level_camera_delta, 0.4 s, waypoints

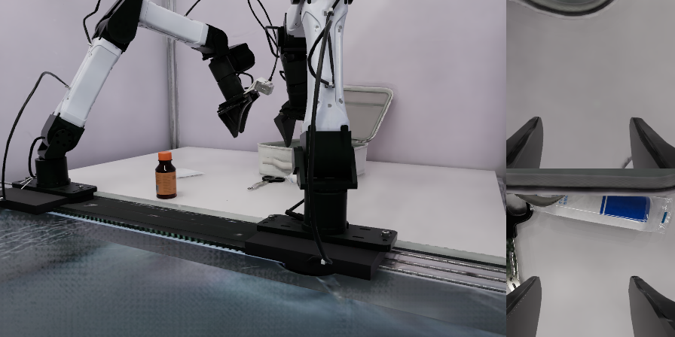R 112 123 984, 21 90 37, 81 6 -59, 46. L -36 114 1150, 46 89 -1, -29 14 -95, 45. Camera 237, 0 19 98, 100 0 0

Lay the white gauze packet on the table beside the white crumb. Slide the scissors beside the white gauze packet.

R424562522493508495499 L339563487483557503501
